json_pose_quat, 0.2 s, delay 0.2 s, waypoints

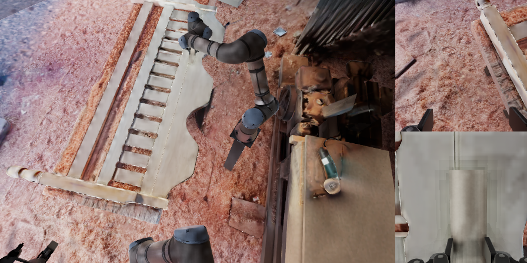R 649 -829 187, 3 2 -100, -92 -38 -4, 39. L 372 572 489, 47 -1 -88, 1 -100 2, 87. Camera -63 185 1407, 23 -36 -90, -84 -55 0
{"right": {"position": [0.649, -0.829, 0.187], "rotation": [0.016, -0.831, 0.557, -0.008], "gripper": 0.039}, "left": {"position": [0.372, 0.572, 0.489], "rotation": [0.007, 0.971, 0.007, 0.240], "gripper": 0.087}}

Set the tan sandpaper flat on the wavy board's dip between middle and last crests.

{"right": {"position": [0.648, -0.827, 0.175], "rotation": [0.016, -0.830, 0.557, -0.008], "gripper": 0.000}}
